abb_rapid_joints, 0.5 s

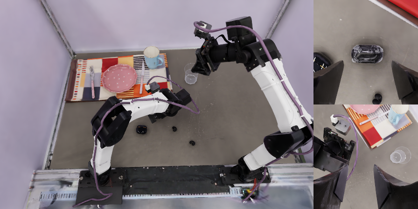R joints 22 88 108 -60 -31 -23, 326 -97 356, 41 73 -54, 87 -50 -2, 47. L joints -54 114 83 -57 -42 -86, 294 54 63, 55 37 -75, 55 -83 -1, 87. Camera -179 29 951, 50 3 -87, -1 -100 -5
T_ROB_R: MoveAbsJ [21.7,87.7,108.4,-59.8,-31.0,-23.4], vmax, fine, tool0;
T_ROB_R: g_MoveTo 46.7;
T_ROB_L: MoveAbsJ [-54.2,113.6,82.7,-56.7,-41.7,-86.4], vmax, fine, tool0;
T_ROB_L: g_MoveTo 87.1;

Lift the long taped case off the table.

T_ROB_R: g_MoveTo 47.6;
T_ROB_L: MoveAbsJ [-53.5,115.4,78.2,-49.6,-41.2,-84.9], vmax, fine, tool0;
T_ROB_L: g_MoveTo 87.6;
